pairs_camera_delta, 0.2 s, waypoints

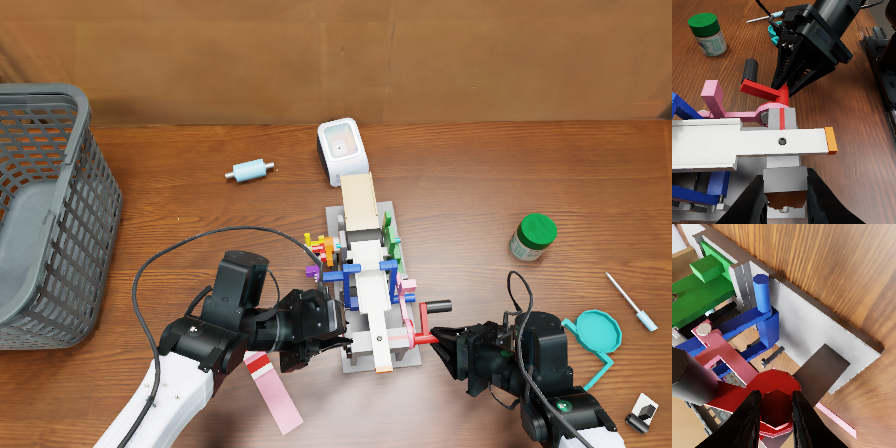R 170 189 772, -63 -17 76, 8 96 28, 19. L 9 162 689, 86 15 48, 13 86 -49, 21. Camera 866, -1 -48 -88

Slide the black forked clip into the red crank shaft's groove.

R: position x=+0 y=+0 z=+0 rotation rx=+0.0 ry=-0.1 rz=+0.1 grip=-11 | L: position x=+6 y=-1 z=+7 rotation rx=+1.3 ry=+1.0 rz=+1.0 grip=-10
